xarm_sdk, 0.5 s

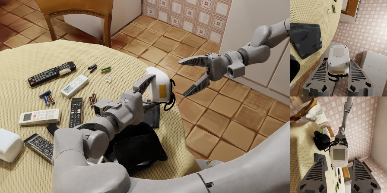R 454 -117 161, 40 92 -1, 35 -14 93, 119. L 496 5 173, 15 -94 -30, 30 -25 92, 92. Camera 90 507 865, 44 -50 -75, -75 -66 0
right.set_servo_cartesian([454.3, -117.2, 161.0, 90.9, -22.0, 156.4])
right.set_gripper_position(844)
left.set_servo_cartesian([495.8, 4.6, 172.8, 108.2, 14.3, 13.6])
left.set_gripper_position(649)

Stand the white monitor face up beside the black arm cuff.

right.set_servo_cartesian([454.3, -117.3, 161.0, 90.9, -22.0, 156.4])
right.set_gripper_position(850)
left.set_servo_cartesian([488.9, 3.3, 172.5, 99.4, 19.0, 10.2])
left.set_gripper_position(362)
